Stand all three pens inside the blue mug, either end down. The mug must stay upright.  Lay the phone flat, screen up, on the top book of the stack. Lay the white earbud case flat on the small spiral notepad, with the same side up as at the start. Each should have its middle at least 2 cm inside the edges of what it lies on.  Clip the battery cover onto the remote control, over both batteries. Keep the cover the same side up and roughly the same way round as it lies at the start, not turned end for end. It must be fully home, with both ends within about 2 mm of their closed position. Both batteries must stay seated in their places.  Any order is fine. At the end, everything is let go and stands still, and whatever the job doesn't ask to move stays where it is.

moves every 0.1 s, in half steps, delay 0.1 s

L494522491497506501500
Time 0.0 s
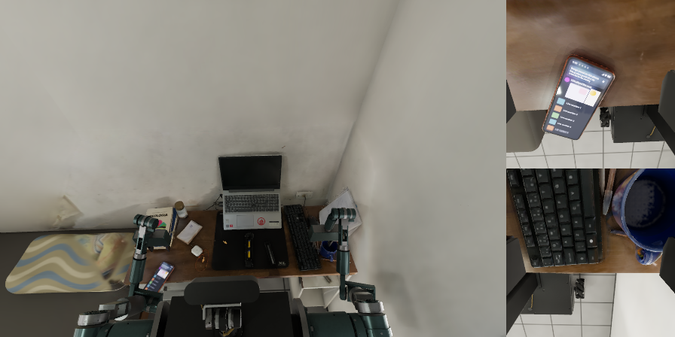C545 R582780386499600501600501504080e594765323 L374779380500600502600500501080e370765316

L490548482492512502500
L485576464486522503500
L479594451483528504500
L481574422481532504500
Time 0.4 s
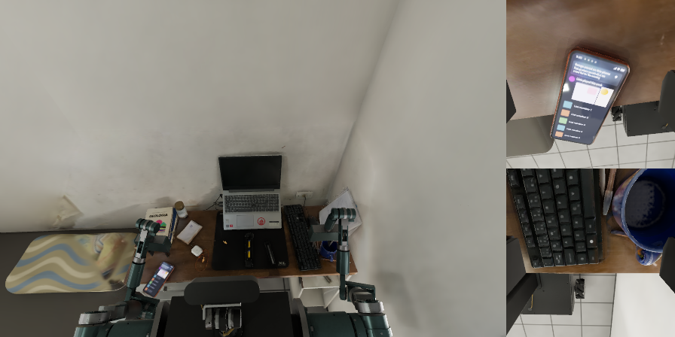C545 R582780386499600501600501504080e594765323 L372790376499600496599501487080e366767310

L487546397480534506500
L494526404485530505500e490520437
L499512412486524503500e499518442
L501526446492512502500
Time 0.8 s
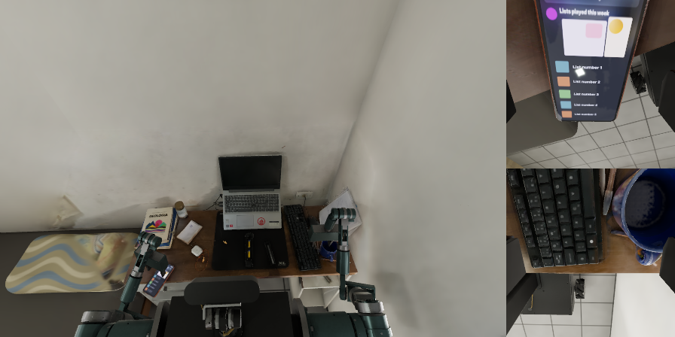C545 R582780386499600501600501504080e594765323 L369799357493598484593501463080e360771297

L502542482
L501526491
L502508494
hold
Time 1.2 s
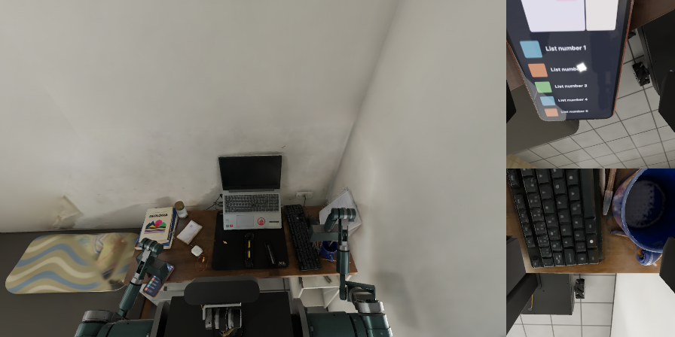C545 R582780386499600501600501504080e594765323 L370804352492598482591500459080e360772291

hold
L499516502505500510500
L500530504508500521500
L501534498505500518500
L501534498504500509500
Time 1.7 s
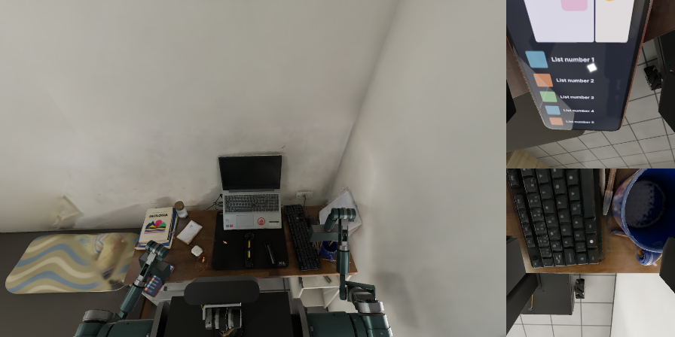C545 R582780386499600501600501504080e594765323 L369808353482597486591511459080e359773289

L493522500
L485510502e508502495
L482504505e508502498
L487504506498498496500
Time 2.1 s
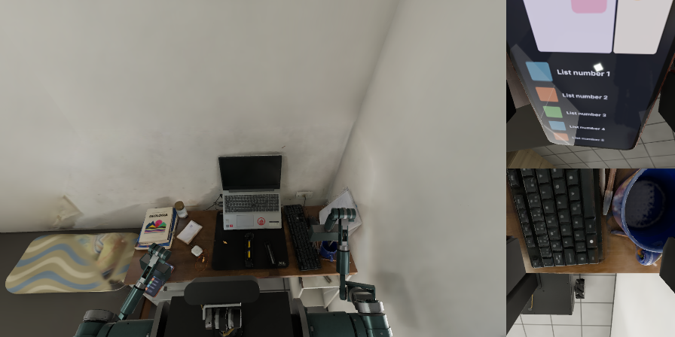C545 R582780386499600501600501504080e594765323 L367812353479597487590514459080e358773288

L492506502496496491500
L496508500494496487500
L498510499494496487500
L498508499495494485500
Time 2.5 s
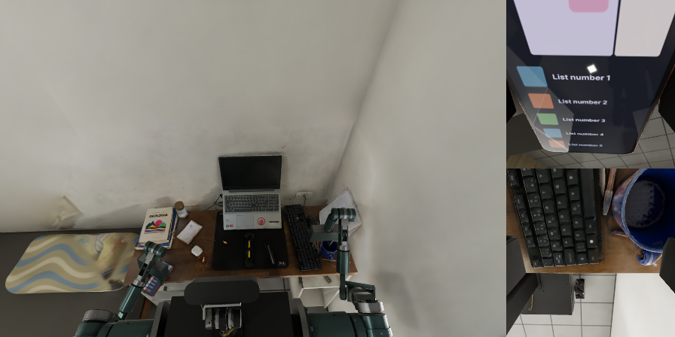C545 R582780386499600501600501504080e594765323 L365813354486598484592506460080e359773288

L498504499496496491500
Le512504500
Le511504498
L502502497
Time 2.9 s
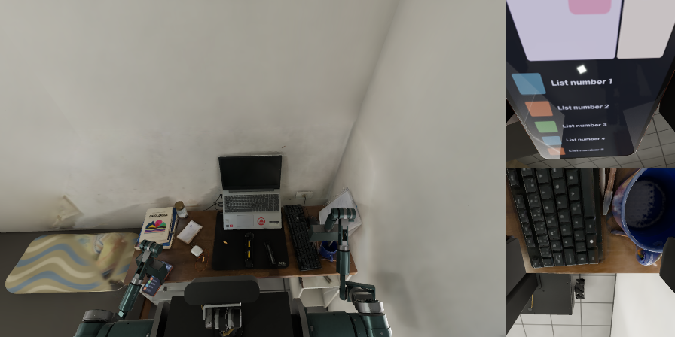C545 R582780386499600501600501504080e594765323 L365814354492598481592500462081e360773289

hold
hold
L500500500500500500492
L500498500500500500492
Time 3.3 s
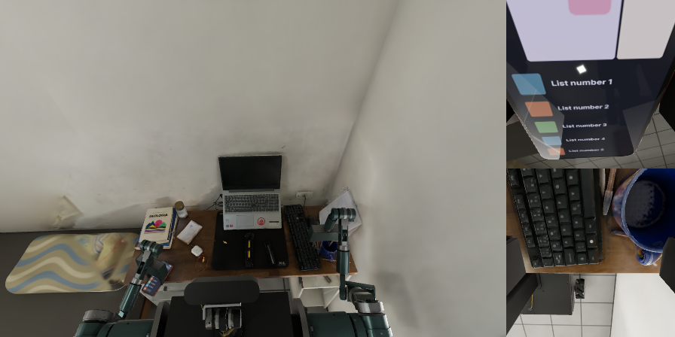C545 R582780386499600501600501504080e594765323 L365814354492598481592500462080e360773289

L500498500500500500491
hold
hold
hold
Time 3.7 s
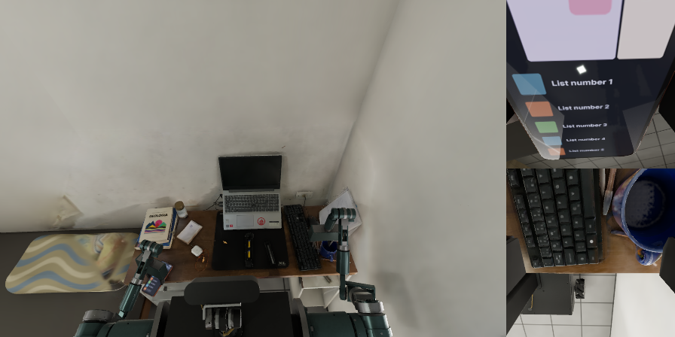C545 R582780386499600501600501504080e594765323 L365814354492598481592500462080e360773290

L498474506
L498448511
L486438552502496501490
L473436587502494501490
L470434604503494499490
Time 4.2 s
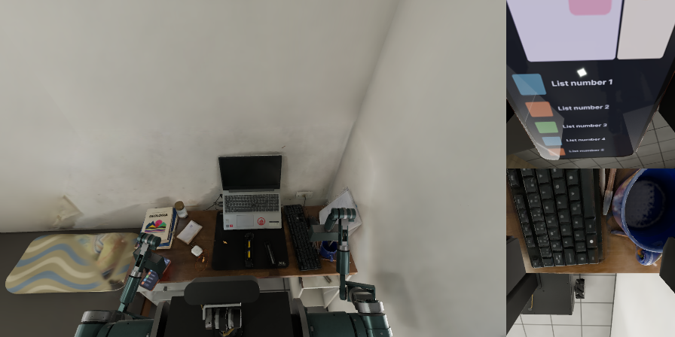C545 R582780386499600501600501504080e594765323 L363804361492598481593500463080e360770299

L468432610503492499490e499446610
L466442618502492501490e499436610
L466456618500492500490
L464470624500492500490
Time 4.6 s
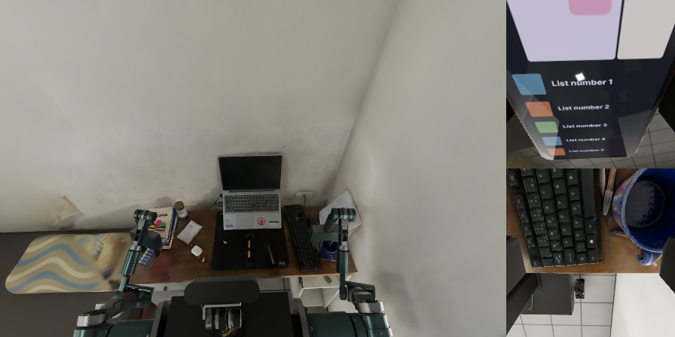C545 R582780386499600501600501504080e594765323 L356792384493598481595500469080e359757322

L465484627502492501490
L464494624502492501490
L466504618498494499490
L475512588500496500490
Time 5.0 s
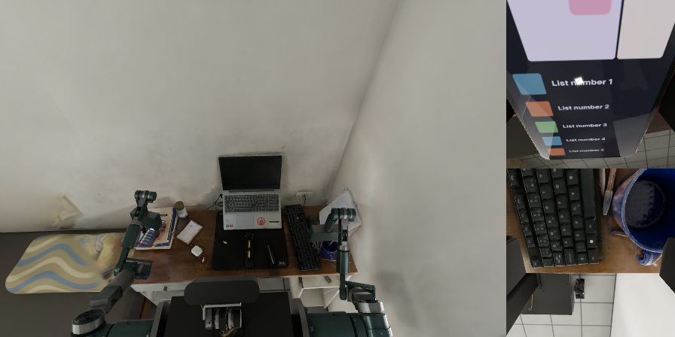C545 R582780386499600501600501504080e594765323 L348791411495598481597500475080e358738341

L484522556499496502490
L495526527
L499520502
L500514500
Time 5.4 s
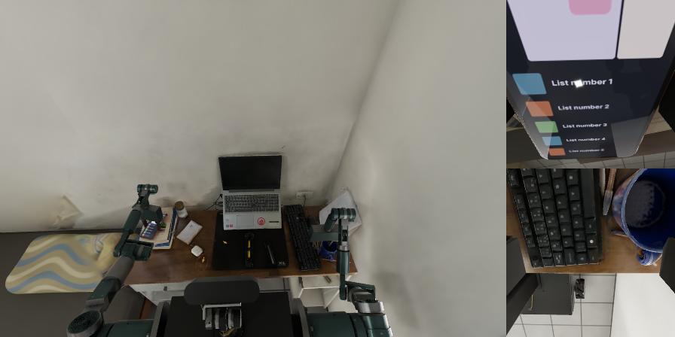C545 R582780386499600501600501504080e594765323 L345796422495598480597501477080e361721352

L500512500
L500506500
hold
hold
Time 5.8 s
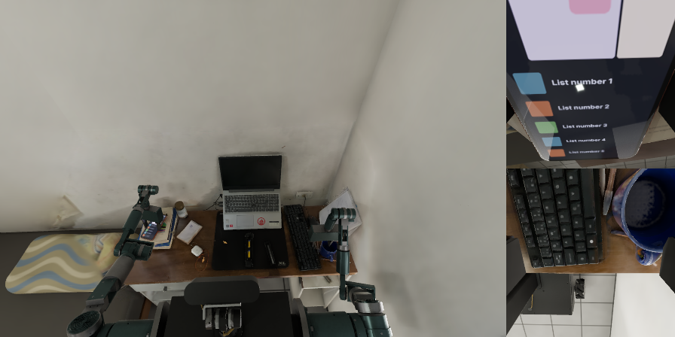C545 R582780386499600501600501504080e594765323 L344797422494598480597501476080e361720352

hold
hold
L500500500500500500514
hold
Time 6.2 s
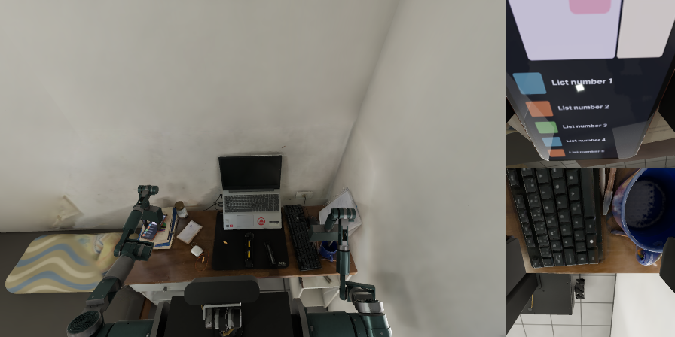C545 R582780386499600501600501504080e594765323 L344797422494598480597501476080e361721352

hold
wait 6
L500488500
L500474500
L506464499503498499500
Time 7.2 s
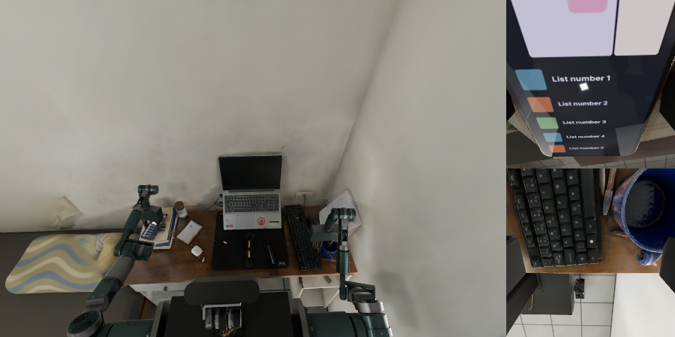C545 R582780386499600501600501504080e594765323 L345795422494598480597501476081e361721352

L508456498503494499500
L543476485503478502500
L576498470508462503500
L601508460509456501500
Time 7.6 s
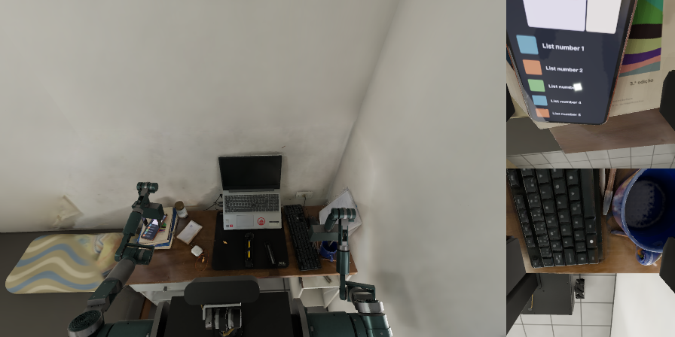C545 R582780386499600501600501504080e594765323 L351788420496598482599502489081e363729348

L611512456511452502500
L612510457511450502500
L614516454509450501500
L614520454509450501500
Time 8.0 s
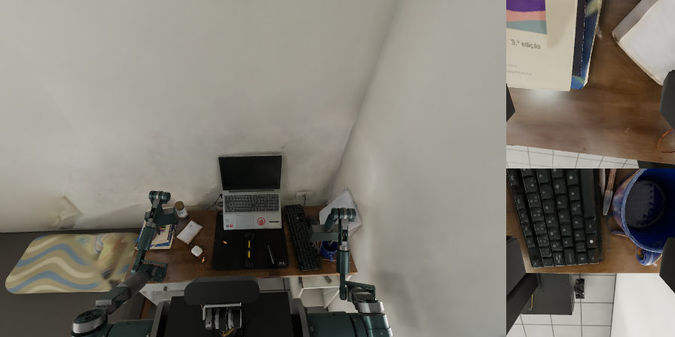C545 R582780386499600501600501504080e594765323 L374790410499599489596504528081e376747338

L615522452509450501500
L615524452508450503500e567548443
L617522453509450501500e556540445
L598522458508458503500
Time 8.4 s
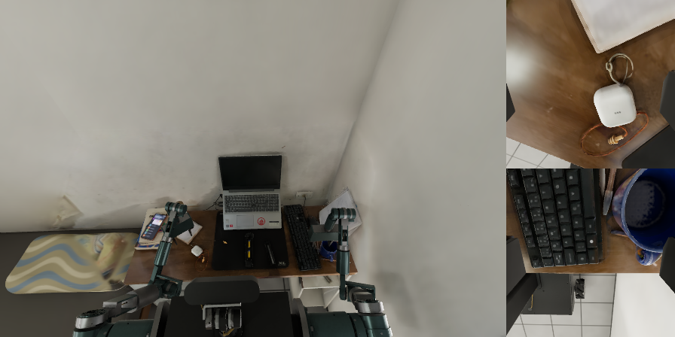C545 R582780386499600501600501504080e594765323 L398794401500600496577503564081e392758327

L587526460506462502500
L555536476503478499500
L521546490e464516486
L502526497e456510498
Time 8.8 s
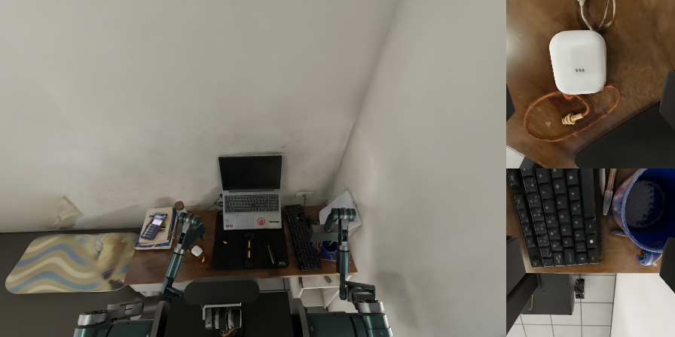C545 R582780386499600501600501504080e594765323 L413800395500600500561500579081e402763318

L496506500
hold
hold
hold
L497520501500496500492
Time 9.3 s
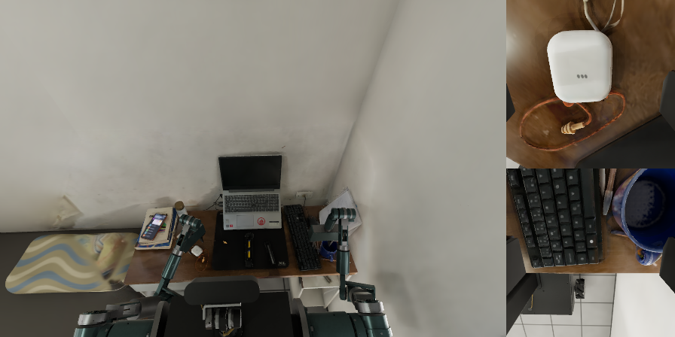C545 R582780386499600501600501504080e594765323 L412803394499600500560501580081e396765318

L493538503500494500492
L494538501500496500488e462508497
L496532500500498500489e452506501
L494528498
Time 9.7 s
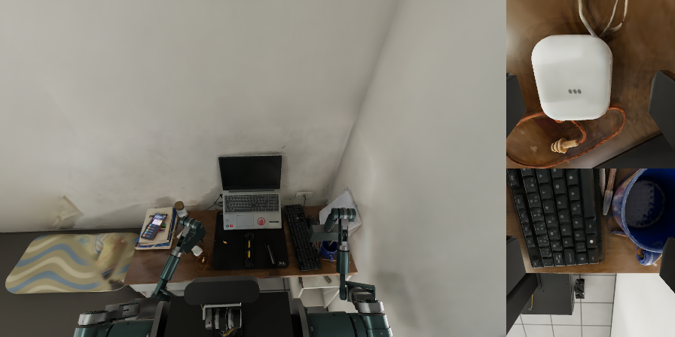C545 R582780386499600501600501504080e594765323 L412809395500600501558500581067e393766317

L498526499
L500514500e482500503
Le482498505
hold
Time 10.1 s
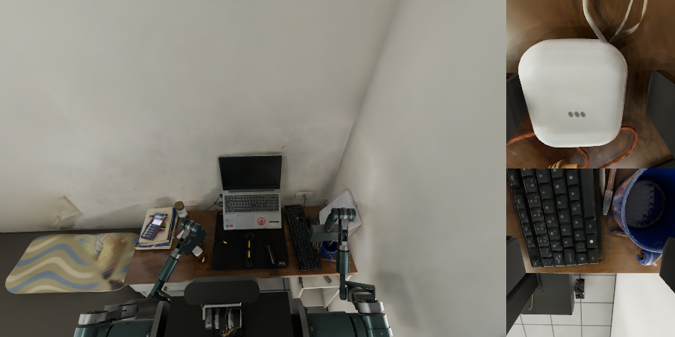C545 R582780386499600501600501504080e594765323 L412813395500600500558500581065e389766316

hold
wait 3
L500500500500500500495
L500500500500500500495
L500500500500500500490
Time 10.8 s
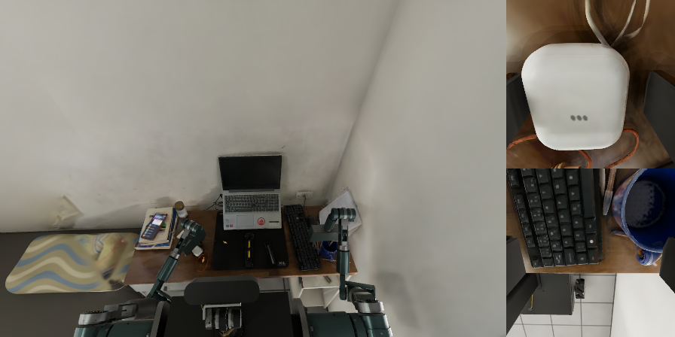C545 R582780386499600501600501504080e594765323 L411814395499600500558500581062e388766316

L500500500500500500490
L500500500500500500490
L500500500500500500490
L500500500500500500490
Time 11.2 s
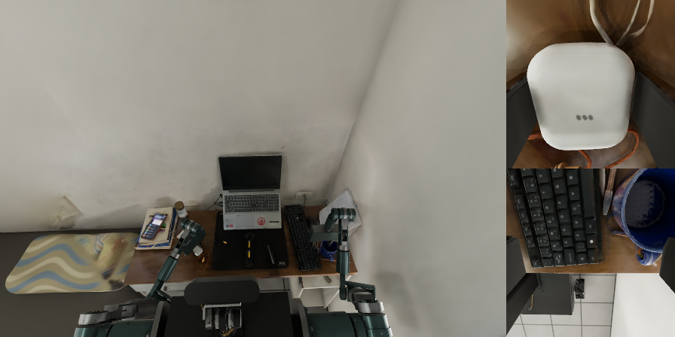C545 R582780386499600501600501504080e594765323 L411814395499600500558500581048e388766316

L500500500500500500490
L500500500500500500495
L500500500500500500495
L499478502500504500495
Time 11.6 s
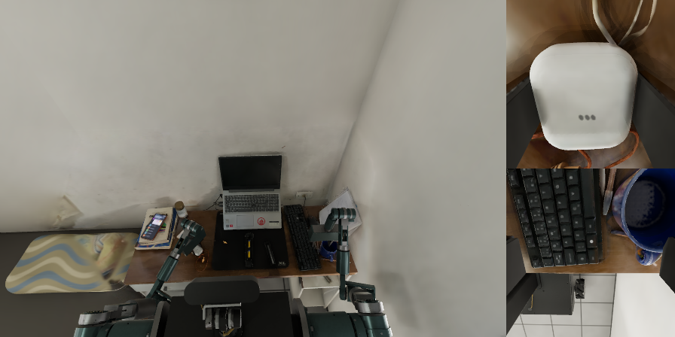C545 R582780386499600501600501504080e594765323 L411814395499600500558500581047e388766317

L497454505500508500505
L485452524500532500500
L473458539500558500500e438464553
L462462549502568501500e428456558
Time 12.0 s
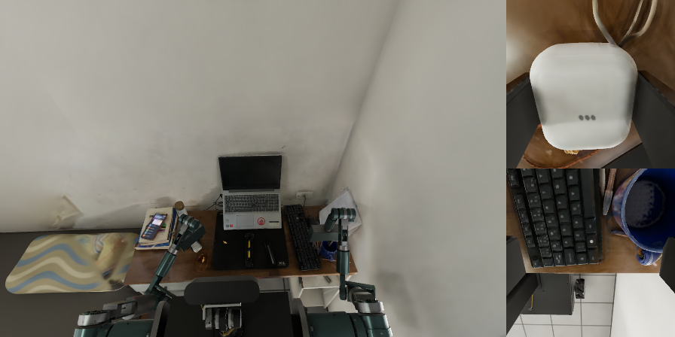C545 R582780386499600501600501504080e594765323 L410805398500600500573500569047e385763322

L457466556502574501500
L458480563502576501500
L455492567501576503500
L455500567501574503500
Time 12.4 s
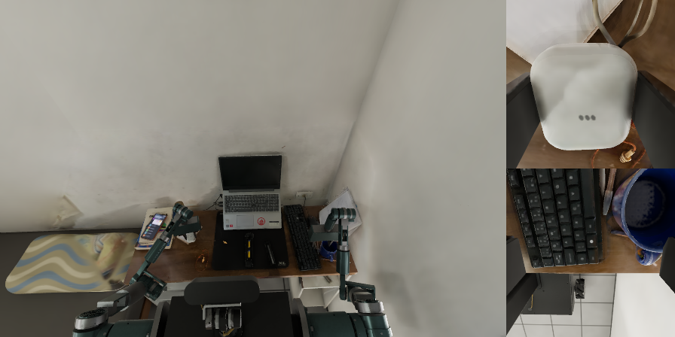C545 R582780386499600501600501504080e594765323 L402800410500600500599500517047e372752334

L457508568502570501500
L469524549499548502500
L481536530499528502500
L491530514500514500500
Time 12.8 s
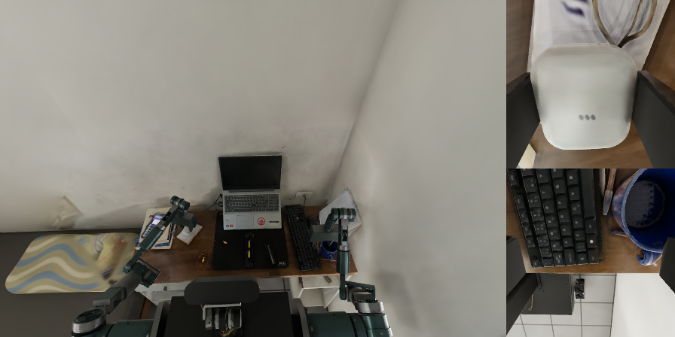C545 R582780386499600501600501504080e594765323 L395804422499600501596501473047e366742342

L497520501
L500516500
L500512500
L501506498
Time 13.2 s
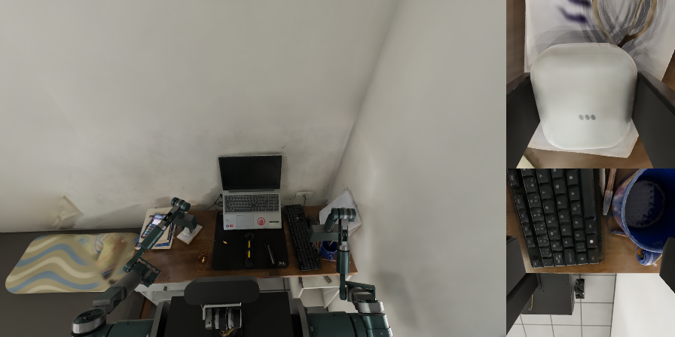C545 R582780386499600501600501504080e594765323 L394808424500600501595500470047e367742342

hold
hold
hold
hold
L500500500500500500516
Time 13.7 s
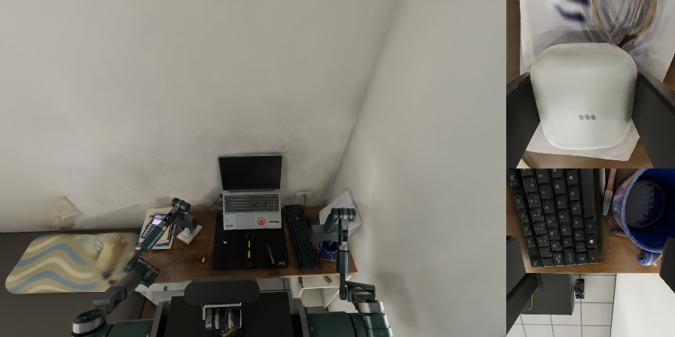C545 R582780386499600501600501504080e594765323 L394809423500600500595500470047e367742342

L498500499500500500516
L500500500500500500505
hold
hold
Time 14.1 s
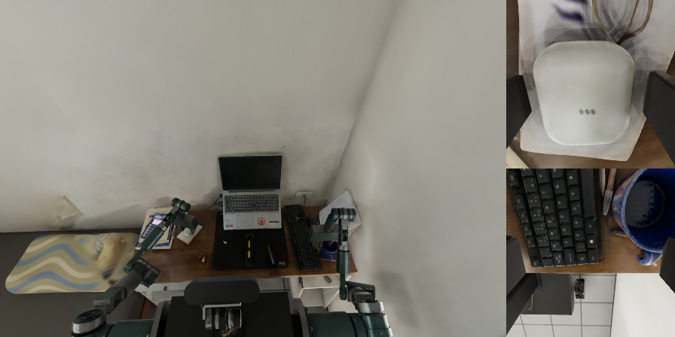C545 R582780386499600501600501504080e594765323 L394809423500600500595500470062e367742342

hold
L498476499
L498452499
L487446480
L471448456
L459450434
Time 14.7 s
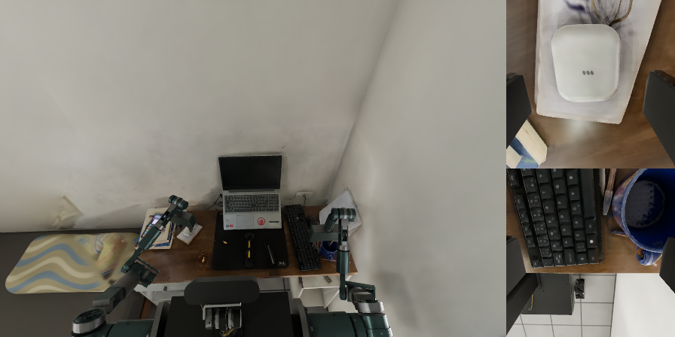C545 R582780386499600501600501504080e594765323 L393799420500600501595501469062e363742340

L449452420
L446456421
L451454424
L461466442
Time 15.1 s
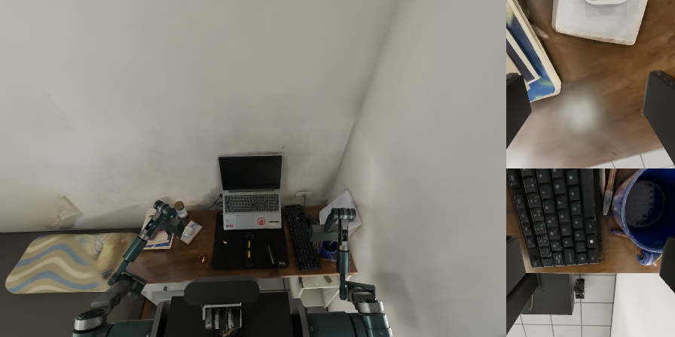C545 R582780386499600501600501504080e594765323 L382788403500600501595500469062e352748331

L472478461
L486490481
L496500495
hold
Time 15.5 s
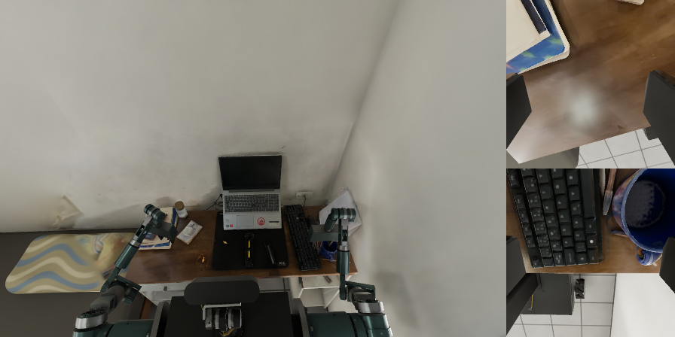C545 R582780386499600501600501504080e594765323 L378784396500600501595501469062e347750326

hold
hold
R515502495498518499460
R533504490499536497460
R547508485499556494461
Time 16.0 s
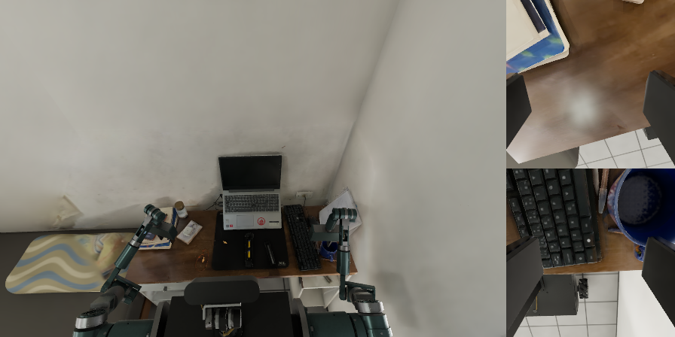C545 R585780385500600501600500495052e594765323 L378784396500600500595501469062e347750326

R559510481499570494475
R565512475500574493491
R564514470501576491500
R563516469504574490500e498514473
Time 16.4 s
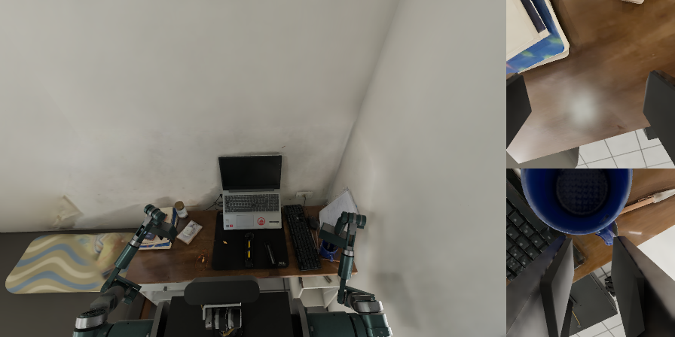C545 R598783381505600499583495444021e592768319 L378784396500600500595501469062e347750326

R562518466504574490500e499514471
R555532476503574492500
R546544487505576496500
R532558499509574501500
